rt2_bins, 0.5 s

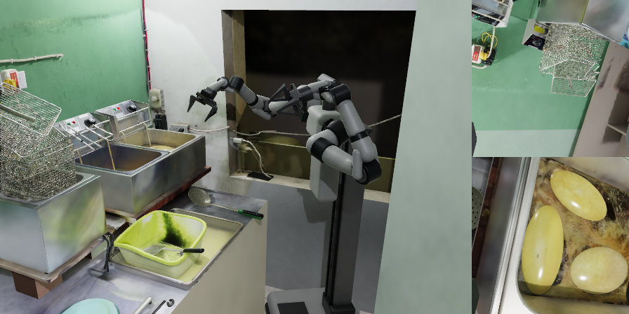R 557 -158 282, 54 35 -77, 84 -31 45, 89. L 272 247 413, 94 1 -34, -11 95 -29, 89. Camera 582 1734 760, -10 -93 -34, -99 11 0

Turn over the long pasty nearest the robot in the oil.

0 127 135 124 125 131 126 2 128 128 128 128 128 128 2
